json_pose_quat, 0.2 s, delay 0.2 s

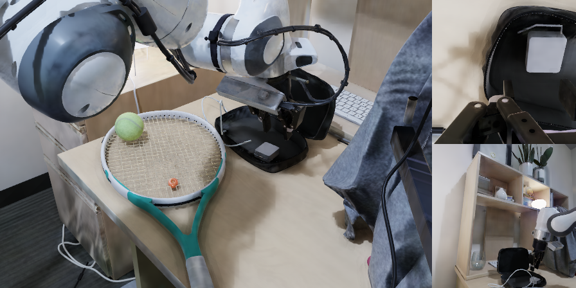R 828 -116 71, 23 -6 -97, 12 99 -4, 49. Camera 37 -460 604, 70 45 -55, 54 -84 0
{"arm": {"position": [0.828, -0.116, 0.071], "rotation": [0.116, 0.056, 0.991, -0.024], "gripper": 0.049}}

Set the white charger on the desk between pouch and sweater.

{"arm": {"position": [0.823, -0.106, 0.071], "rotation": [0.100, 0.055, 0.993, -0.003], "gripper": 0.048}}
